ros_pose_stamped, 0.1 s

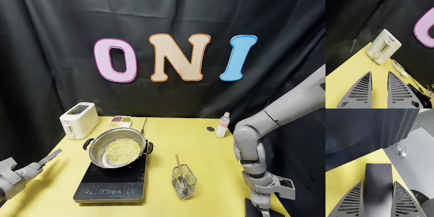R 108 -432 26, -23 -43 -88, -88 47 0, 81. L 380 562 67, 96 -13 -25, 7 -75 66, 45. Base. Camera -119 27 654, 86 -4 -50, -3 -100 4
right_pose: {position: {x: 0.1084, y: -0.4320, z: 0.0263}, orientation: {x: 0.499, y: -0.830, z: 0.128, w: 0.213}}
right_gripper: {position: 0.0812}
left_pose: {position: {x: 0.3802, y: 0.5618, z: 0.0674}, orientation: {x: 0.755, y: 0.238, z: 0.552, w: 0.261}}
left_gripper: {position: 0.0453}
base: {forward: 0.0000, left: 0.0000, turn_left: 0.000}

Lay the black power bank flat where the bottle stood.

right_pose: {position: {x: 0.1088, y: -0.4334, z: 0.0434}, orientation: {x: 0.500, y: -0.830, z: 0.130, w: 0.213}}
right_gripper: {position: 0.0738}
left_pose: {position: {x: 0.3802, y: 0.5621, z: 0.0675}, orientation: {x: 0.755, y: 0.239, z: 0.552, w: 0.261}}
base: {forward: -0.0001, left: -0.0001, turn_left: 0.000}
